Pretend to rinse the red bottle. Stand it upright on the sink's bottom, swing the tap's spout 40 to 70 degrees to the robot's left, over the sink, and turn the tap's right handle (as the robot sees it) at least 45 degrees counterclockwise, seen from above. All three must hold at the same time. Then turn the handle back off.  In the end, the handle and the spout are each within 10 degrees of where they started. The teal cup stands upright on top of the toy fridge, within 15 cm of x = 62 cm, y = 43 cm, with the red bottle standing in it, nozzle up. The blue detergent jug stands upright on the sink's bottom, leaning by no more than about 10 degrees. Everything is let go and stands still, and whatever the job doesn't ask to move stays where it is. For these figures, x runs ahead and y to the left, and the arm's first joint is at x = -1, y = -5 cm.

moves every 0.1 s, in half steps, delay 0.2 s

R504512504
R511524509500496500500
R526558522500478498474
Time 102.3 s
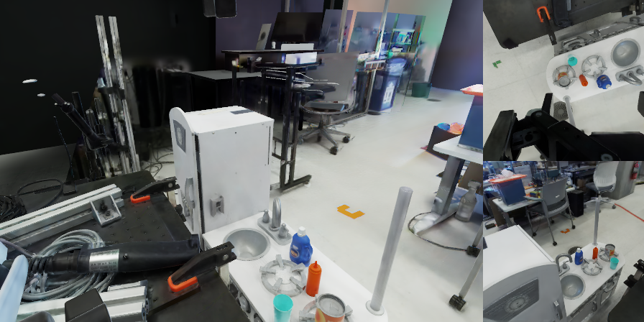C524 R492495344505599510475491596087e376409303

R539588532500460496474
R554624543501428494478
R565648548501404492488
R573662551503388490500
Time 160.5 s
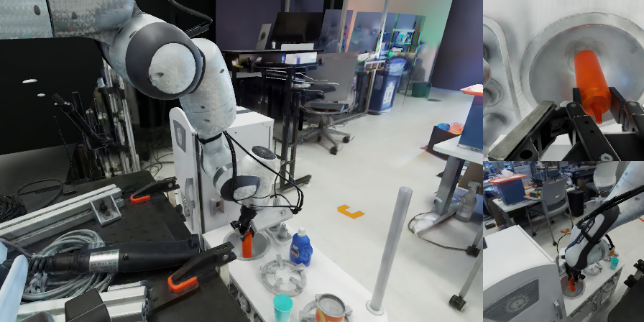C524 R504649438487597520417500444033e462498368

R524364353502480502490
R524384333502478504490
R520398329504476504490
R518416332506474503490
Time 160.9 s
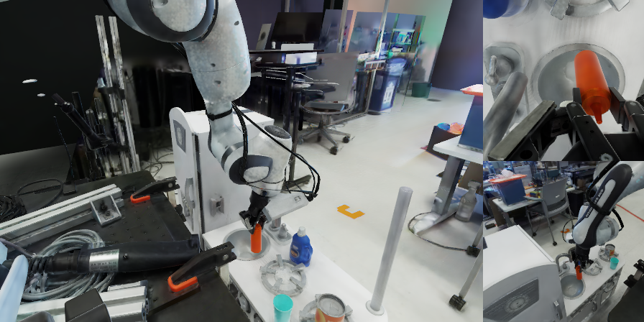C524 R511634423486598517420499440033e468482362

R519426337506474501490
R521440341506474501490
R525448343506474501490
R523460361508478503490e517456386
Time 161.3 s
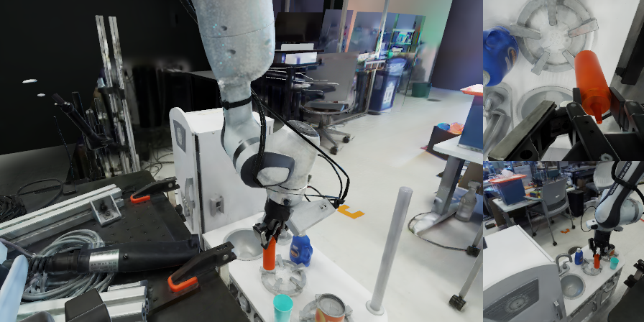C524 R519625395485598515425498434033e475468346

R522468377508480503490e514468396
R512478418508484503490
R506486453508488501490
R497488492508490501490
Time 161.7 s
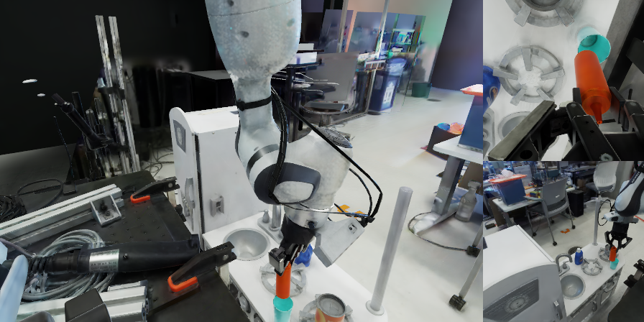C524 R525622369483598514430498428033e478463331

R491486515508490499490
R492486523508492499490
R494486521506492499490
R496486516506492499490
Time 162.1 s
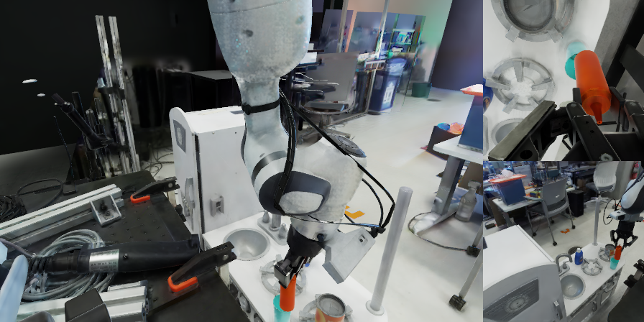C524 R525622366482597514431498427033e478463327

R497486514506492499490
R497486512506494499490
R499488506
R498490500
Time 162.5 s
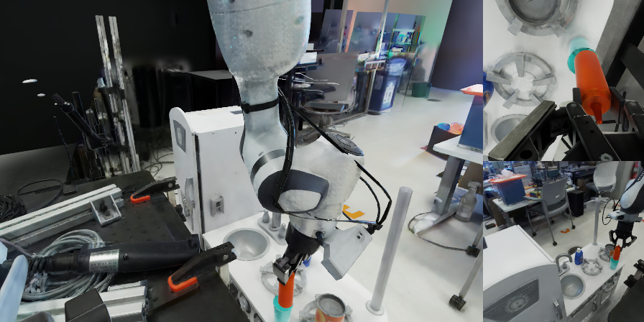C524 R525622368482597515433499426033e478463327

R500494496
hold
hold
hold
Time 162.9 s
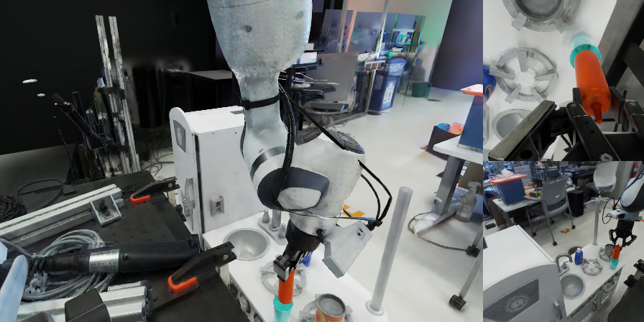C524 R525620368482597516434500425033e478462326

hold
hold
hold
hold
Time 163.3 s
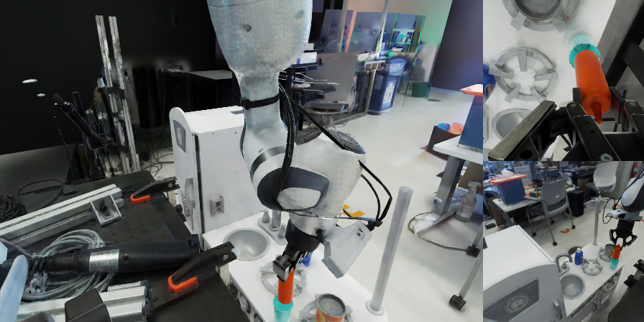C524 R524620368482597517434500425033e478462325

R498506504
R497510506
R497522506
R499532506
R500548504
R504562504
R510574503
R516580502
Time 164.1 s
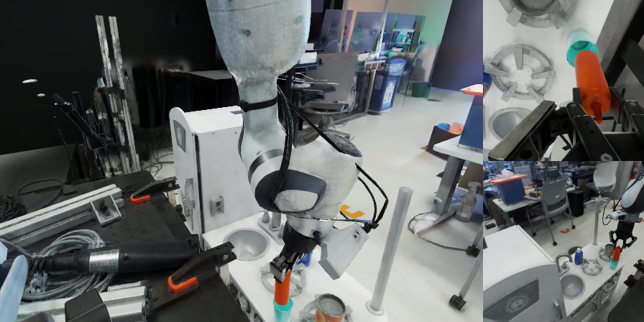C524 R522622368480597516434499425033e479463326

R518584502
R514596501
R510602501
R506610501
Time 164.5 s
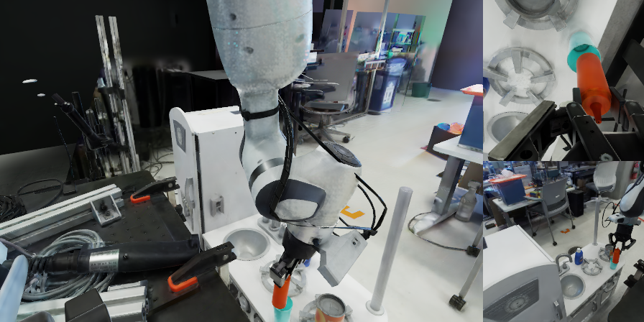C524 R523626368480597517434499425033e480467326

R502608502
R500594502
R512562501
R522532500497500494490
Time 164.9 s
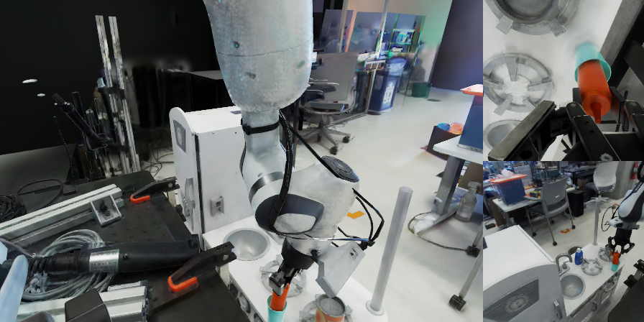C524 R522634368479596517433499425033e481473326

R524518500497498494490
R520516498497498494490
R512516499
R504516500
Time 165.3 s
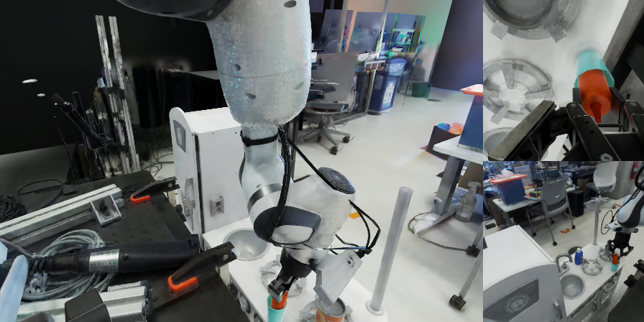C524 R523637368480597517433499425033e481478327

R502514500
R500508500
hold
hold
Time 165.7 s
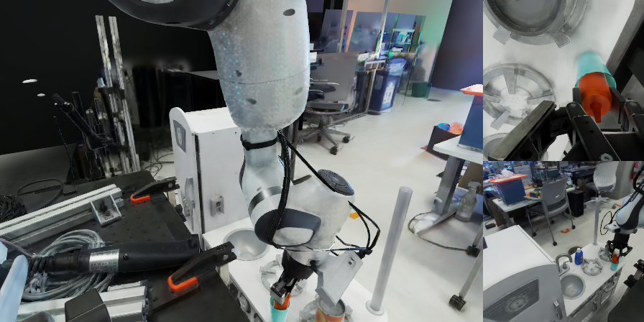C524 R524640368482597516434500425033e481479328

R500494498
R500494498
R498494498
R498494498
R498494498
R498494498
R498494498
R498494498
R498496498
R498496500
R496496500
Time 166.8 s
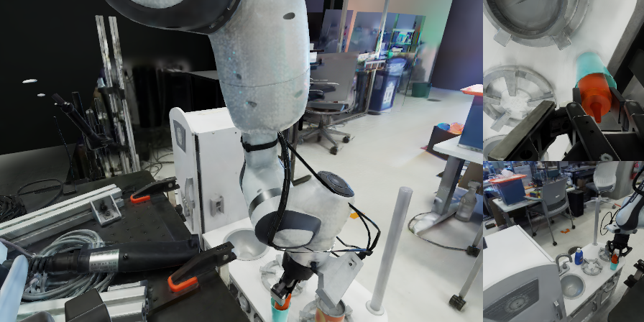C524 R524640368482597516434500425033e481480329

R494496501
R494498501
R496498500
hold
hold
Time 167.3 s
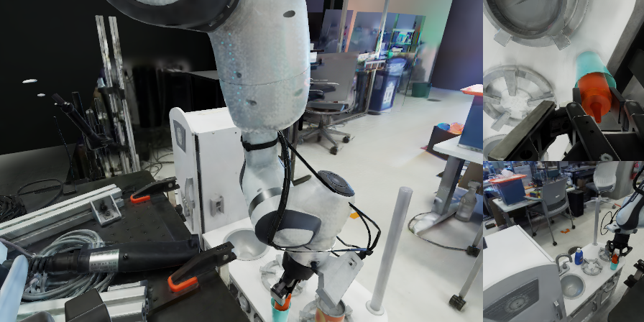C524 R524640368482597516434500425033e481479328

hold
R500500502500502500525
R500500502500500500525
R500500502500500500525
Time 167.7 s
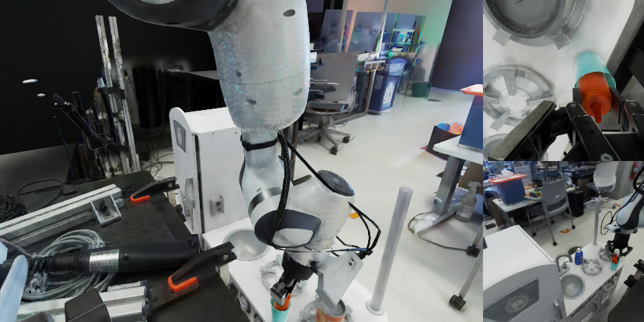C524 R524639368482597516434500425033e481479328

R500500502500500500517
R500500502500500500508
hold
hold
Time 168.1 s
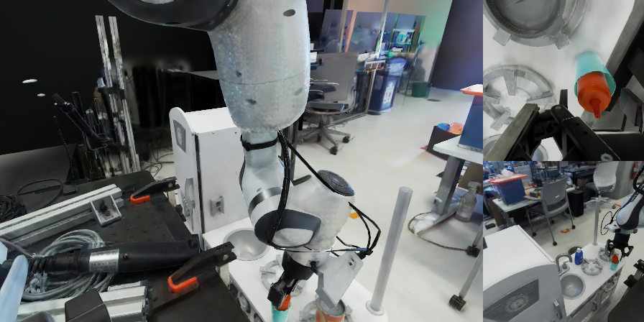C524 R524639368482597516434500425058e481479328

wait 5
R500486500
R500470500
R501438506
R503410512
R514396545
R525392574
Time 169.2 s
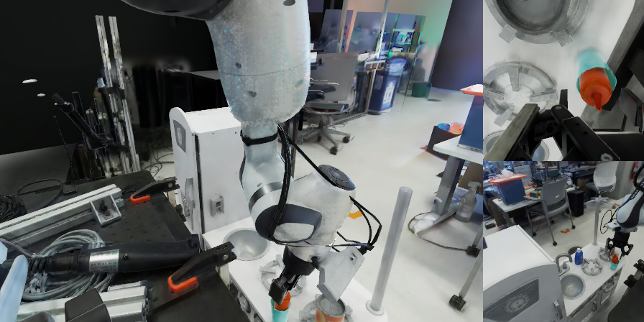C524 R525636369483597516435501424058e481476329

R541414617498504504500
R552440648496504504500
R567476670496506502500
R576504682498506502500
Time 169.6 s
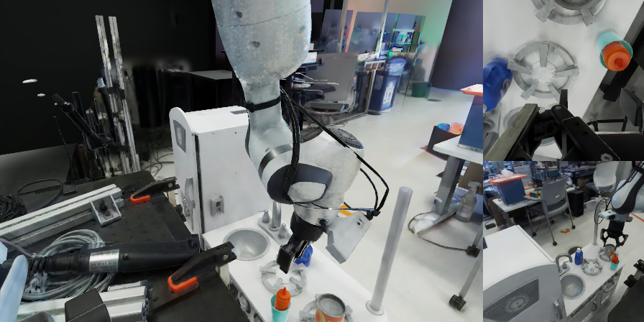C524 R530621380482597517436501424058e479467332

R579534671498506502500
R581556657500508502500
R569568614500508500500
R558570579500508500500
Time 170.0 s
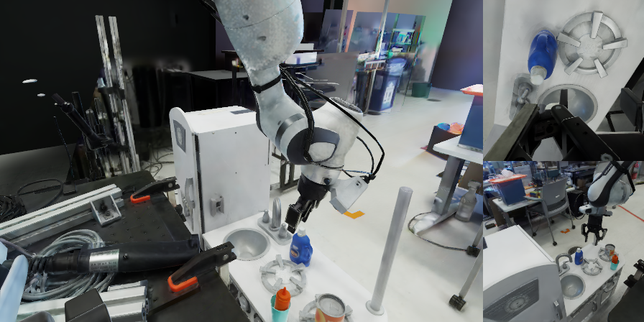C524 R538615409481597515436500423058e476475345

R542560542498508500500
R532544521498506500500
R525530512498506498500
R517520508
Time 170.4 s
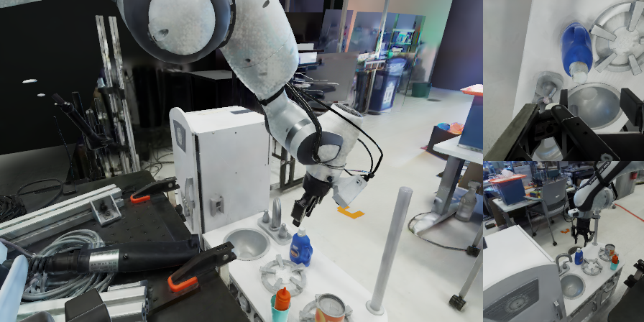C524 R543621417481597516435500424058e475489351

R511516507
R507514505
R509512507
R511506507
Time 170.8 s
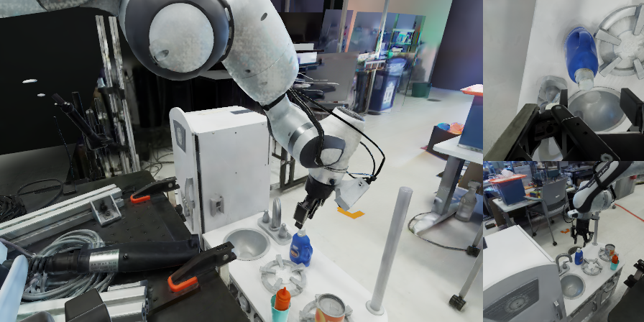C524 R544623418481597516435499424058e474493352

R511498505
R510494501
R506494499
R502496498
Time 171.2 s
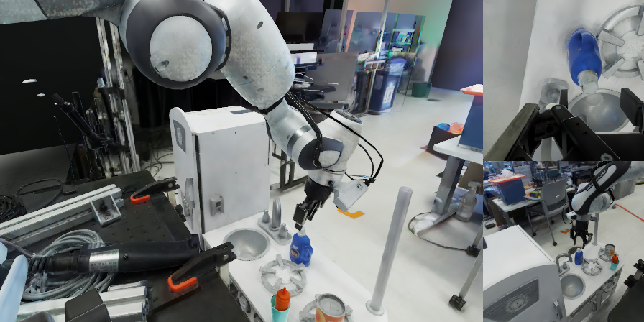C524 R545624419482597515434499425058e473496353

hold
R496500498
R496500498
R496500498
R496500498
R496500498
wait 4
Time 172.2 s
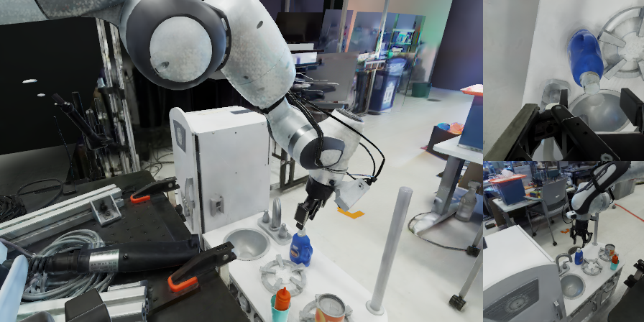C524 R546624419482597515434499425058e473496353

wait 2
R500496500
R500496502
R500496502
R494498505
R491502507
R491526507
R494550505
R498560504
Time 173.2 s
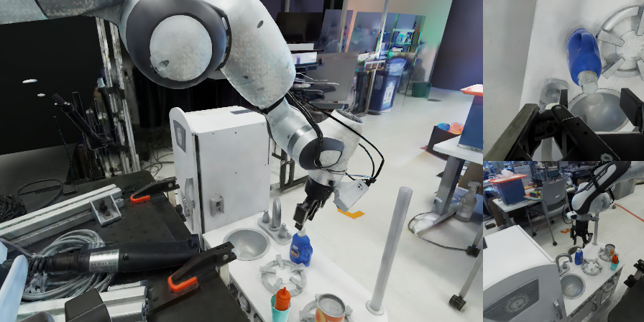C524 R545624418481597515434499425058e473496353

R503566508
R509552509
R513536513
R515522513
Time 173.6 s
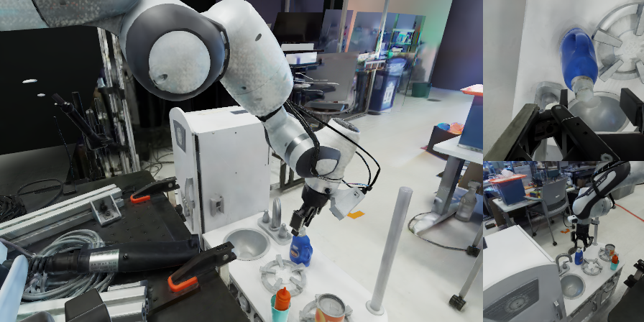C524 R542631418480597515433498426058e472500353

R515512511
R513510509
R509510507
R509508507
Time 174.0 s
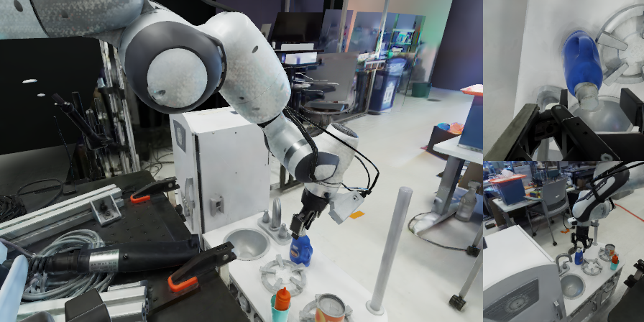C524 R543632418481597515433499426058e471503353

R513502507
R519494506
R518488502
R514490501
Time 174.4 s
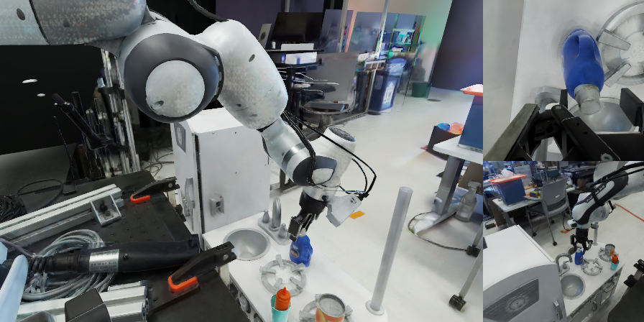C524 R542635419481597515433499426058e470506354

R506494497
hold
R498502496
R498502496
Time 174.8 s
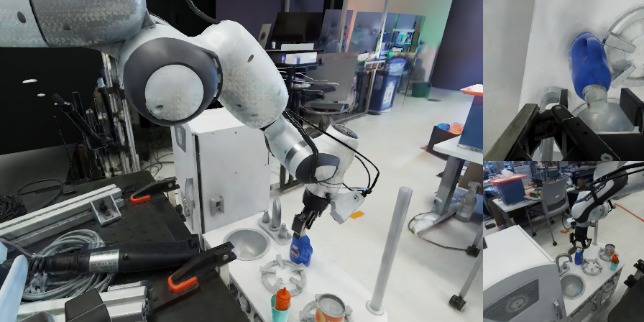C524 R545633420482597516433500425058e470507354

R498502496
R498500496
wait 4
R500498498500500502460
R500498498500500500460
R500498498500500500460
R500498500500500500460
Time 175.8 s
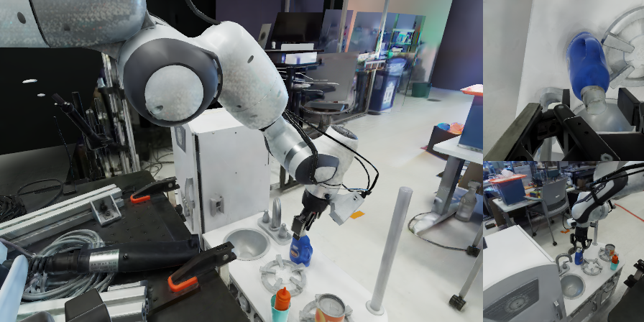C524 R544634419482597515434499425044e470507354

R500498500502500500466
R500496500502500500474
R500496500502500500474
R500496502500500500474
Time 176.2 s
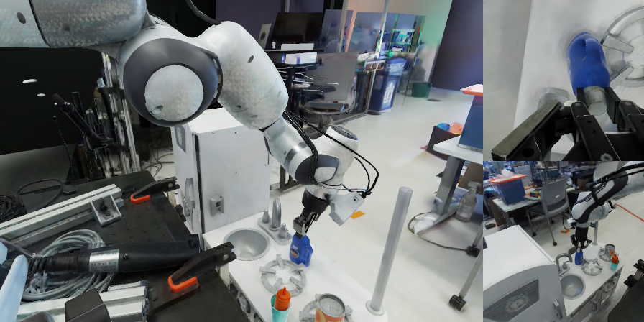C524 R544634419482597515434499425025e470507354

hold
hold
hold
hold
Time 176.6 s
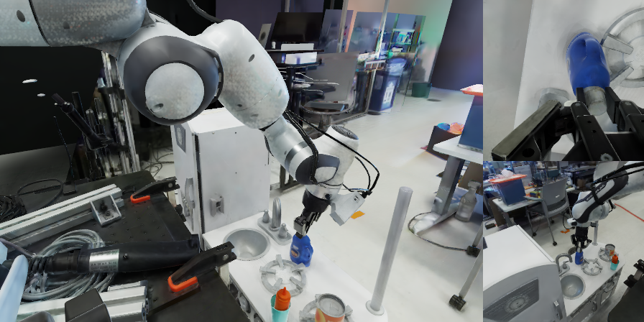C524 R544634419482597516434500425025e471505354

R500486502
R500470502
R500442502
R500418500
R496380498500504502490
R490348497500506502490
R464328505500514504490
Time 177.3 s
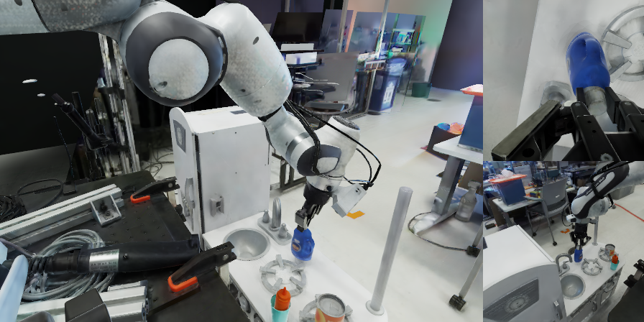C524 R545627420482597516435500424025e472498354

R439318512498518504490
R396340528498522504490
R361364541498524504490
R334418552498524504490
